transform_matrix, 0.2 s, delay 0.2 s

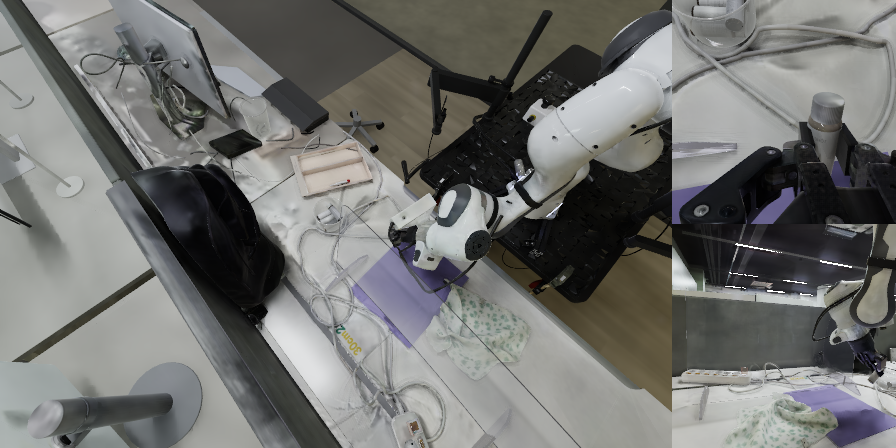R 461 -229 134, -8 -60 -79, -99 13 -1, 23. Camera 894 -30 1032, -30 -34 -89, -75 66 0
matrix: -0.110 -0.991 -0.077 0.461 -0.787 0.134 -0.603 -0.229 0.607 -0.006 -0.794 0.134; gripper: 0.023

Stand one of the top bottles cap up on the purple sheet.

matrix: -0.150 -0.952 -0.265 0.402 -0.399 0.304 -0.865 -0.188 0.905 -0.024 -0.426 0.112; gripper: 0.000
